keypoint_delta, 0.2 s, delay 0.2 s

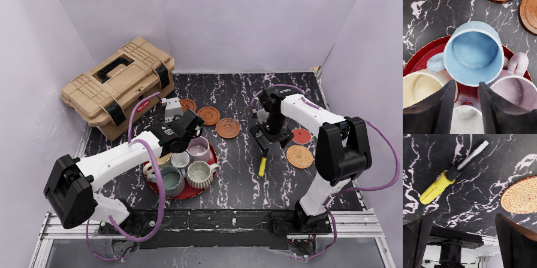R 258 773 390, 2 100 -5, 91 0 41, 77. L -112 702 416, -20 65 73, 97 0 26, 28. Camera 852, -2 86 51, 100 3 0

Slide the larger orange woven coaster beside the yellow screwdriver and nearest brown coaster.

R555505473507501483505500507 L500500500495500498504500501
